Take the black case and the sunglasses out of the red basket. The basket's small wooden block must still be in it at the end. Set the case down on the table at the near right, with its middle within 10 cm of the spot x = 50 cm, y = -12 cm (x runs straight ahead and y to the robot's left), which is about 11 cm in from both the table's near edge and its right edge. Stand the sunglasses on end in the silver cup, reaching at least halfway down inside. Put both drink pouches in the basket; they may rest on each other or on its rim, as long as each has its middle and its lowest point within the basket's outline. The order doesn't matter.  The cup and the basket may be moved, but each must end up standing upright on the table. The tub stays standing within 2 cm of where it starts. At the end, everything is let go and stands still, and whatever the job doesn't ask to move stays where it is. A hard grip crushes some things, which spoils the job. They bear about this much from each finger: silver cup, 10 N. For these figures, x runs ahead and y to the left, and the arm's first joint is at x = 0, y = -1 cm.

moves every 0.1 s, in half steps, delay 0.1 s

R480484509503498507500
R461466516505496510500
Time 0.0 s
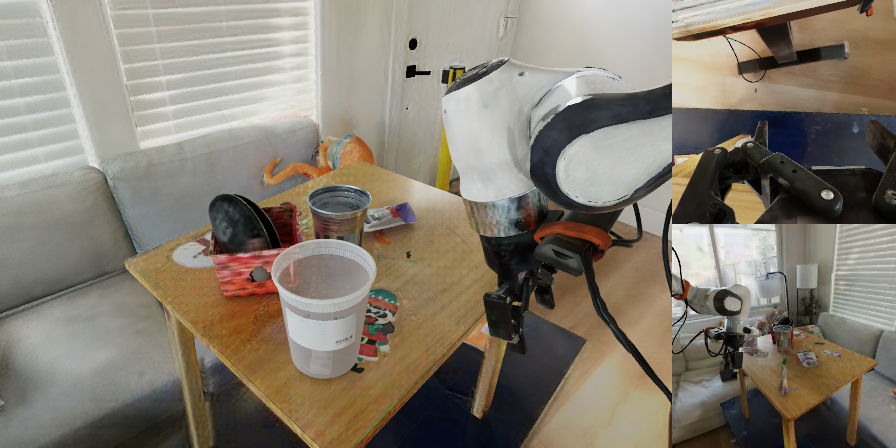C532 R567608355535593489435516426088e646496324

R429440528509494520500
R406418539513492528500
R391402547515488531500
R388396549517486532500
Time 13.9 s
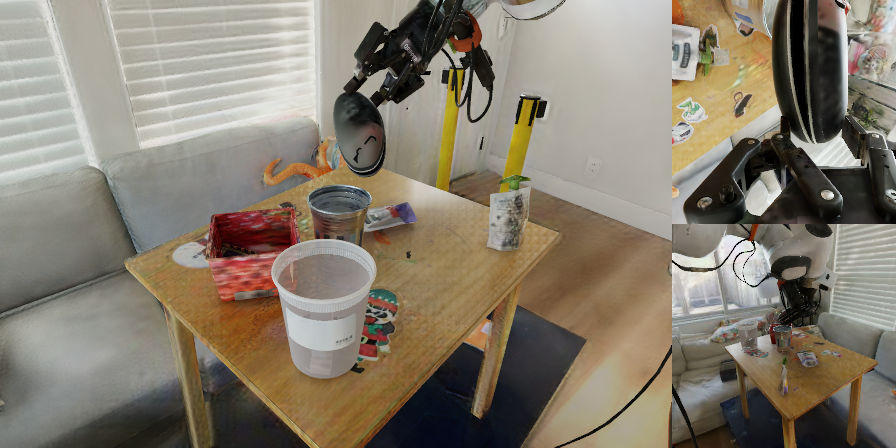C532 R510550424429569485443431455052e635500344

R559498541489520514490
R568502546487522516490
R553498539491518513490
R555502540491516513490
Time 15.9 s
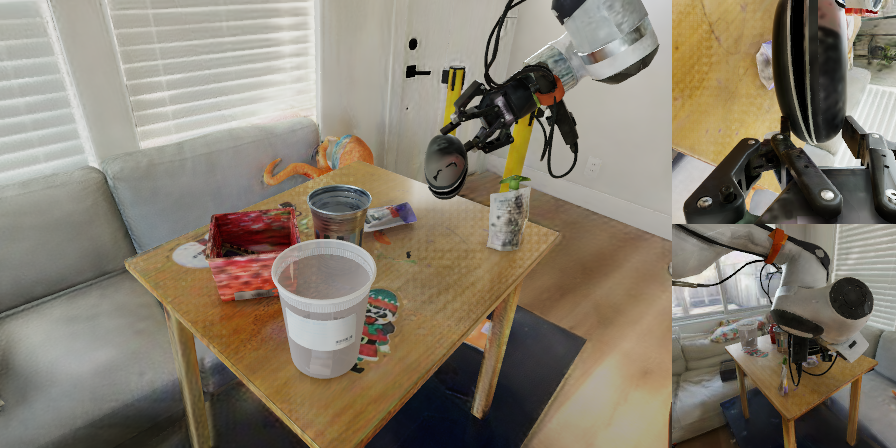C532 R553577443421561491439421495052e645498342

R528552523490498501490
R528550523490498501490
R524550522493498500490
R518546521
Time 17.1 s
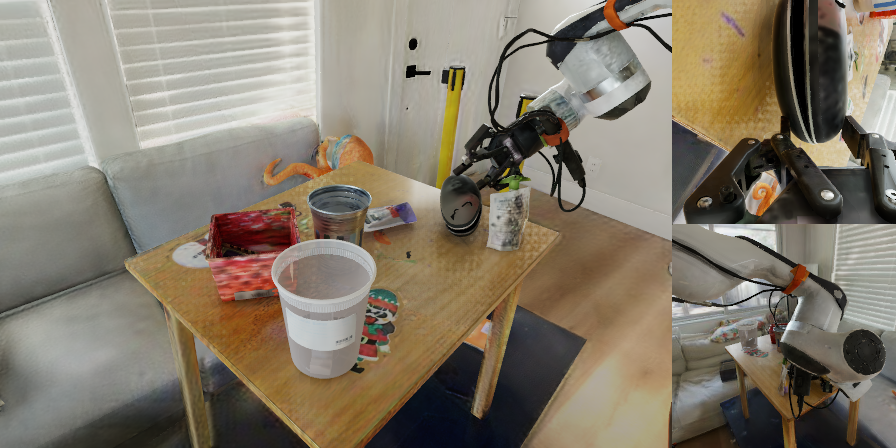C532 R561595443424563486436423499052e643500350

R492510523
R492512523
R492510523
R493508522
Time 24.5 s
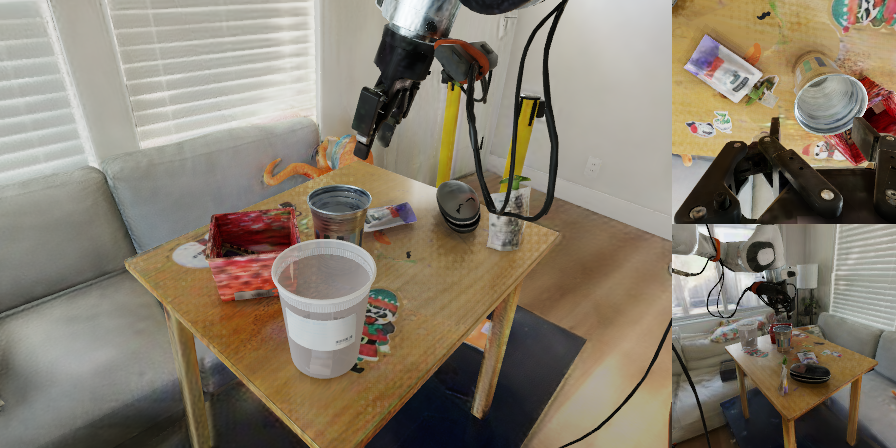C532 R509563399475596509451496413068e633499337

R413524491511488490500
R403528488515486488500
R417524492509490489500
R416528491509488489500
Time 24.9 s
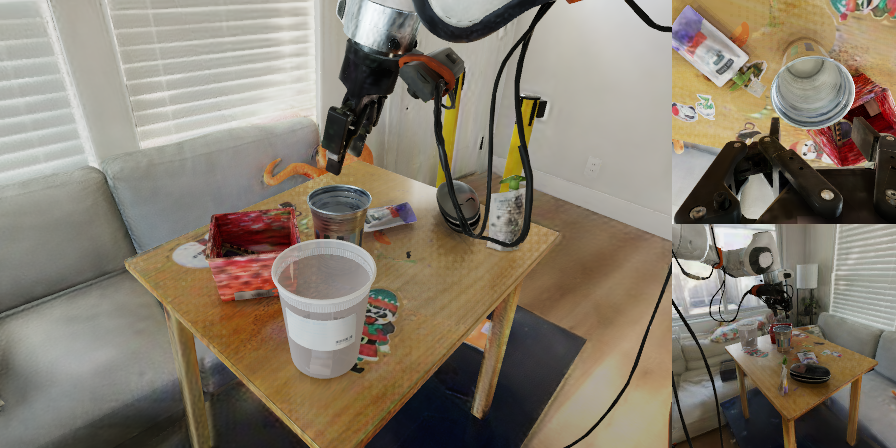C532 R499566395479597515457504410068e625502340

R413532491509488489500
R405536489512486489500
R420530491508490491500
R422530492508490491500
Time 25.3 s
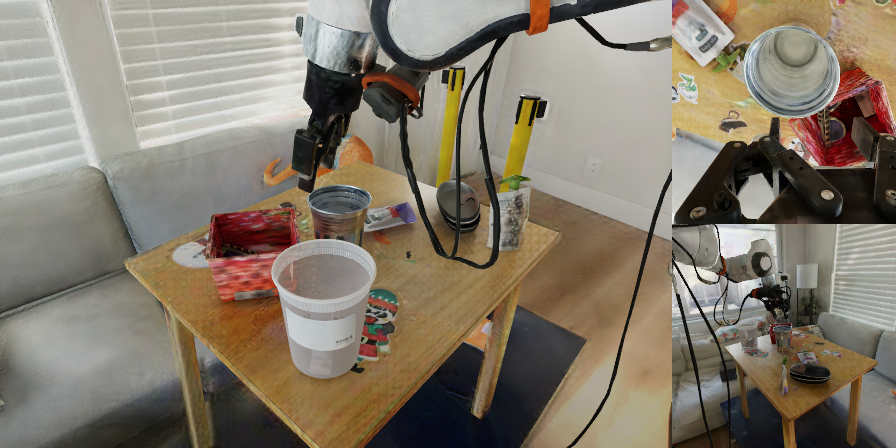C532 R489571391482596519465512407068e617506344

R428528497508492491500
R430526498508492491500
R435524498507494493500
R441522500506494494500
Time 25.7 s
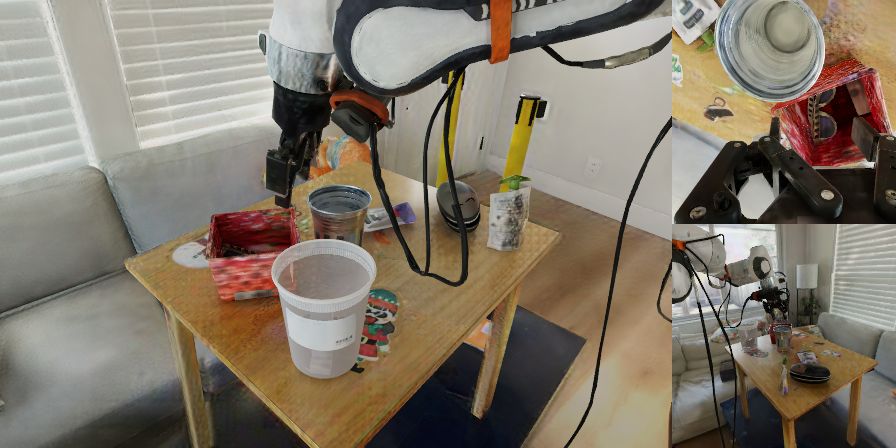C532 R482574389485596523471518406068e610511346

R456516505
R462514507
R467512507502500497500
R468512505503500495500
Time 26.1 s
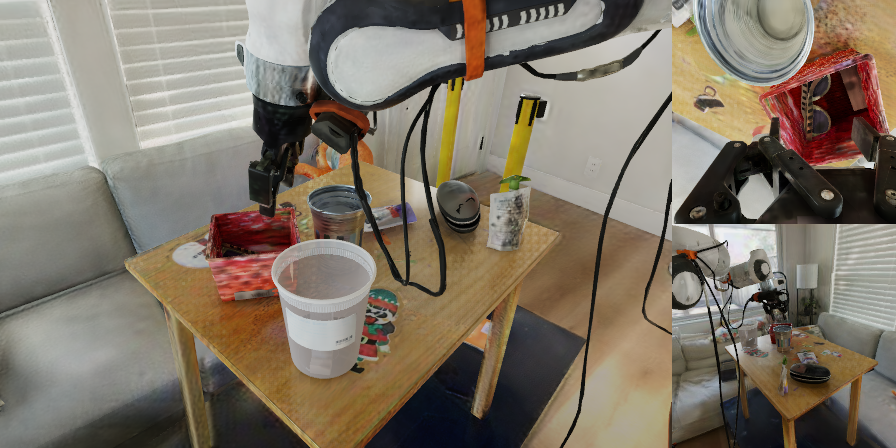C532 R477576388486596524473520406068e605514347

R468514505503498495500
R466514504505498496500
R468516505
R471514508
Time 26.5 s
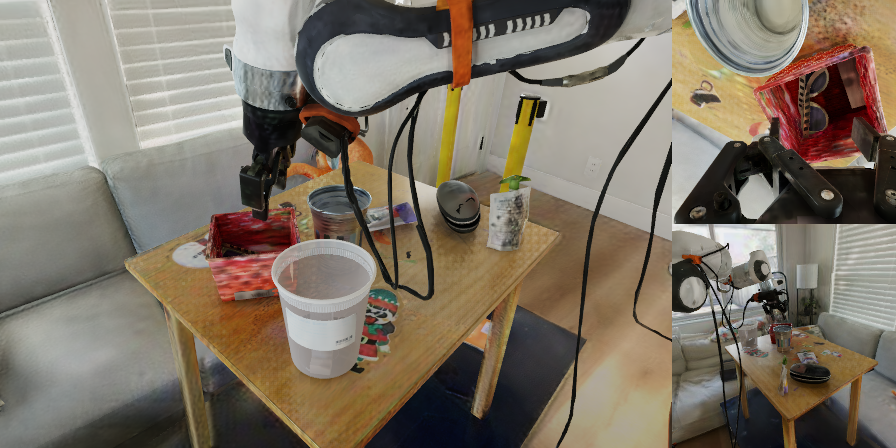C532 R475577387486596526475522406068e602516347

R477512509
R482508512
R487506513
R487506513
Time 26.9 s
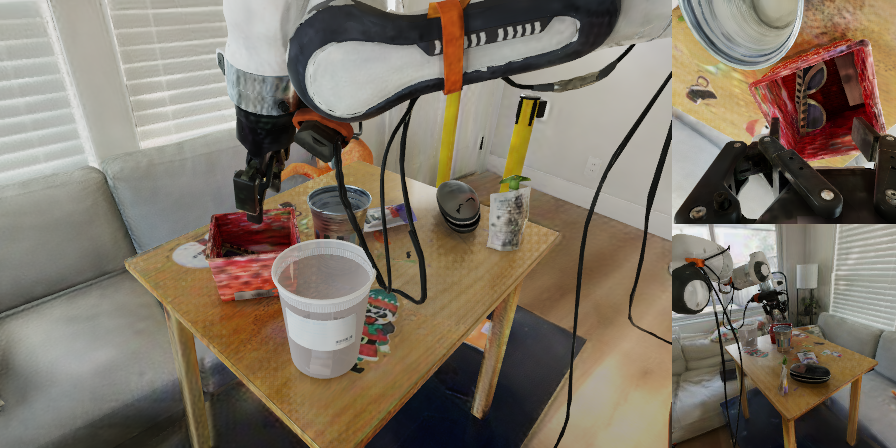C532 R473577387486596526475522406068e601517347

R488506511
R489508510
R490506508
R493502503
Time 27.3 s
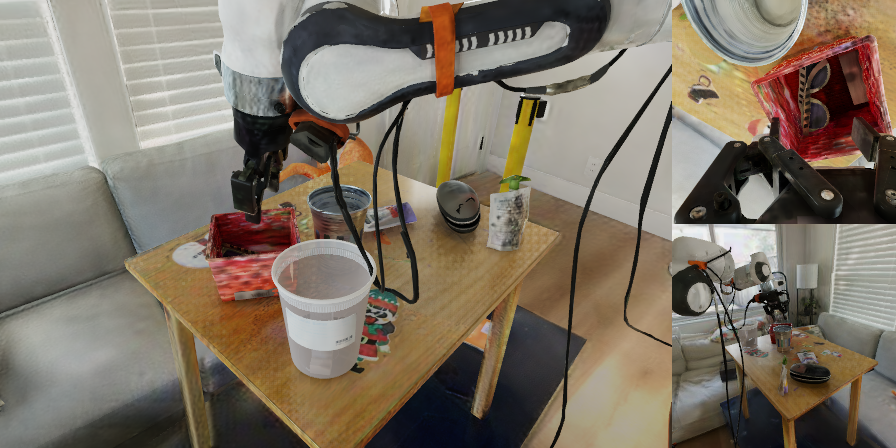C532 R472578388487596526475523406068e599519347

hold
R500496500
R503496499
hold
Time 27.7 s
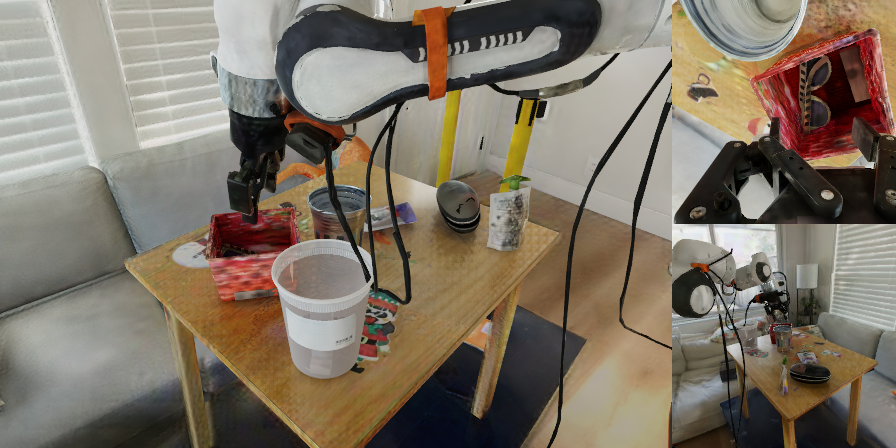C532 R472578388487596526474523406068e598520347

hold
hold
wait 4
R503522502500498504460
R501542506499496509460
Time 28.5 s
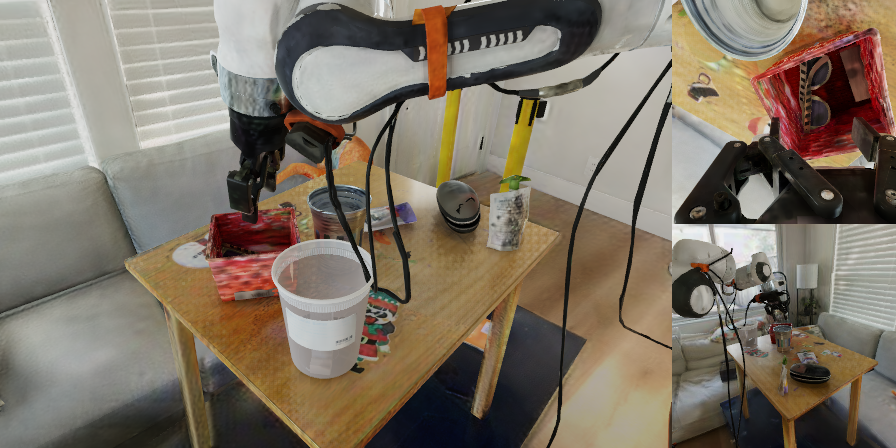C532 R472578388487596526475523406065e598520348

R501568510497494515460
R503582514495492518463
R509562508495494516472
R511550505495496511482
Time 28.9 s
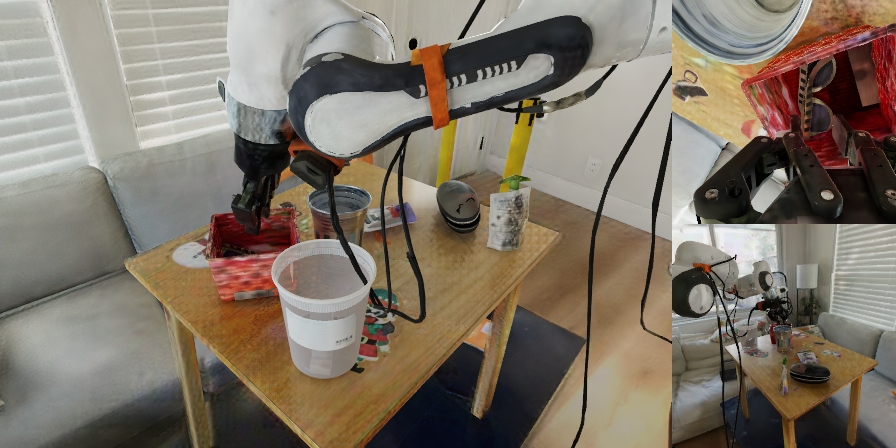C532 R470590391481595526476521405026e600519349

R508538498495498511492
R503534495496498509500
R502534497496498509500
R503524499497498508500
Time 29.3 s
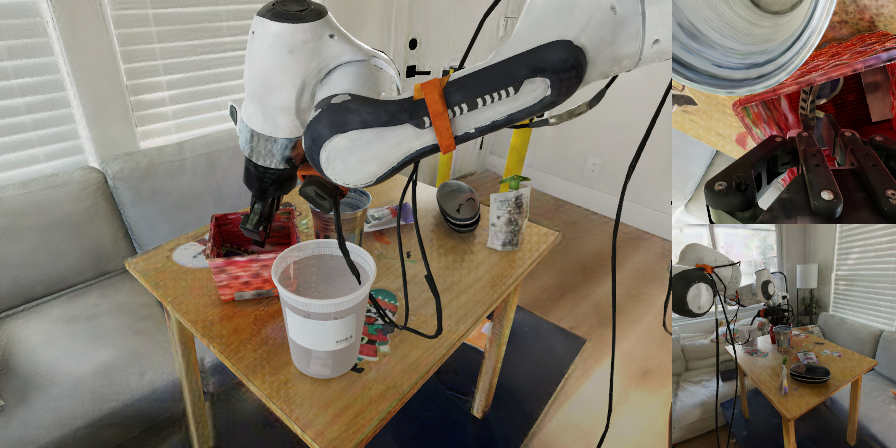C532 R470596391478594525477520405018e601518350

R501522503496500507500
R498520503497500505500
R495520504497500505500
R492518502497500505500
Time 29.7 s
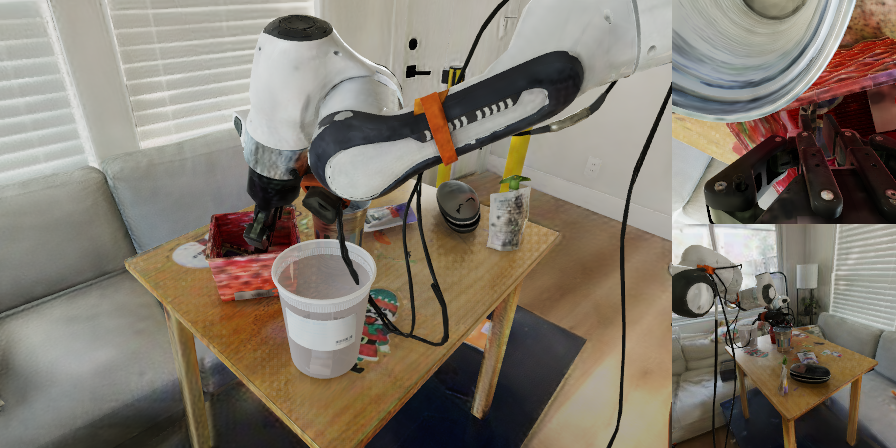C532 R471599392478594525477519405018e601519351

R489520502498500506500
R486520503498500506500
R486522503498500506500
R485522505498498506500
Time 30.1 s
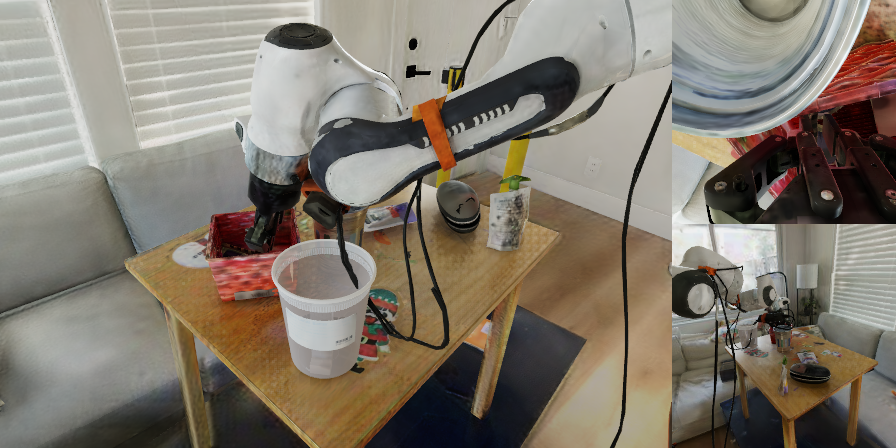C532 R470601392478594524476519405018e601519351

R486516503498498506500
R488512504
R489506502
R489504502
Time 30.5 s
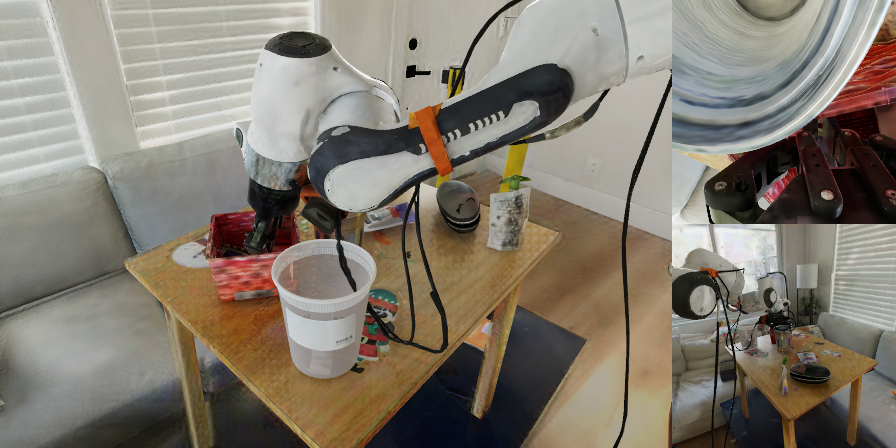C532 R470603393477594524476518405018e600520352

R490504501
R490504501
R493504503
R496504502
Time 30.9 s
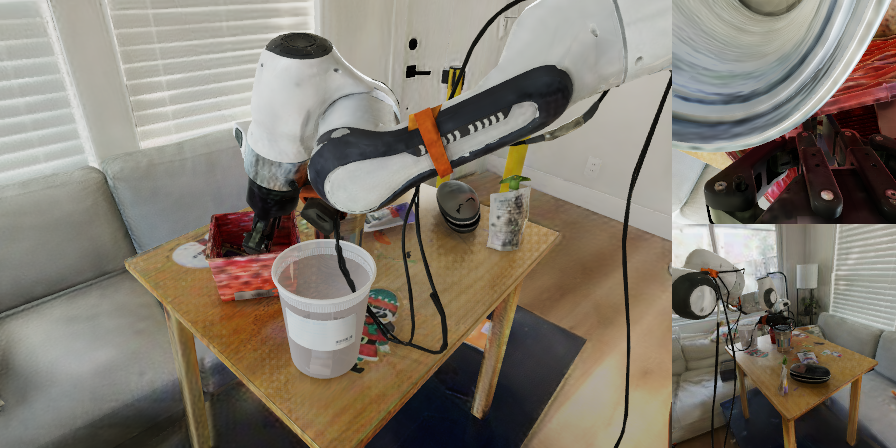C532 R469603393476594524477518404018e600520352

hold
hold
hold
hold
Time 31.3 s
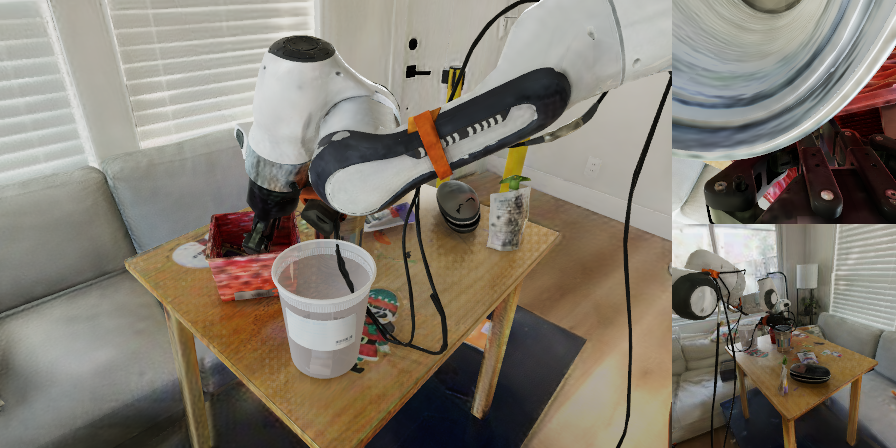C532 R469603393475594524476518404018e600520352

hold
R501500498500500500482
R501500498500500500482
R502500501500500500485
R502500501500500500492
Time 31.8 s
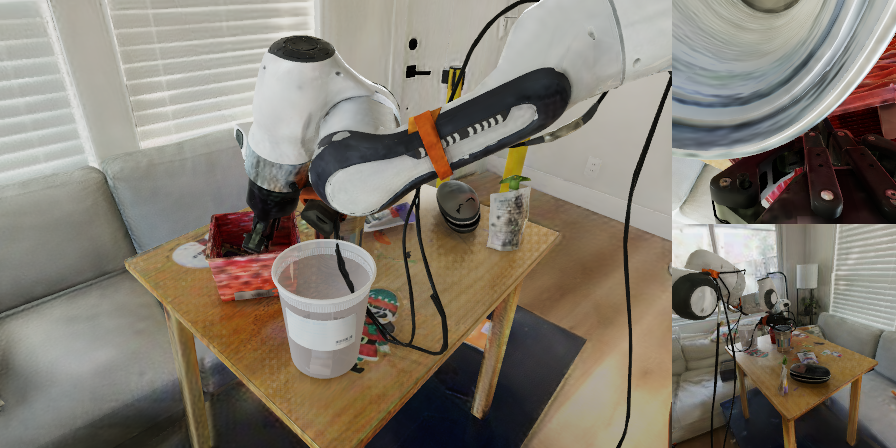C532 R469603393475594524477518404008e600520352

R500500500500500500493
R500500500500500500493
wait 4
R505482496
R508466491
R517438485
R525416480
R535400475
